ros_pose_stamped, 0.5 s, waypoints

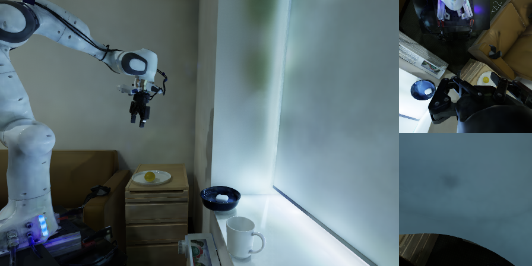R 424 1 377, -9 19 -98, 16 97 17, 88. Camera -194 -855 477, 79 61 -13, 61 -79 2
pose: {position: {x: 0.4239, y: 0.0007, z: 0.3774}, orientation: {x: -0.075, y: -0.992, z: -0.091, w: 0.052}}
gripper: {position: 0.0882}

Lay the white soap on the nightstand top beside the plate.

pose: {position: {x: 0.5210, y: -0.1574, z: 0.2691}, orientation: {x: 0.037, y: -0.995, z: -0.050, w: -0.074}}
